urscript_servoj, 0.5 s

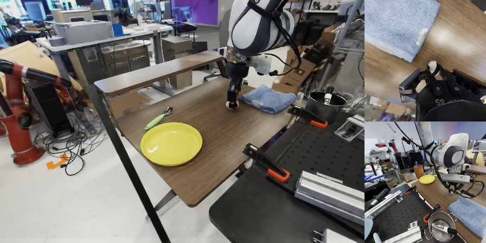R joints -14 37 5 -122 -8 159 -28, 553 -81 24, 0 -1 -100, -43 90 -1, 32. Camera 209 456 379, 63 -51 -58, -65 -76 -4
servoj([-0.2364, 0.6465, 0.0797, -2.1225, -0.1393, 2.7825, -0.4892])
rq_move(159)

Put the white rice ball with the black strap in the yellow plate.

servoj([-0.1266, 0.4846, 0.1175, -2.2009, -0.1339, 2.6957, -0.3495])
rq_move(255)
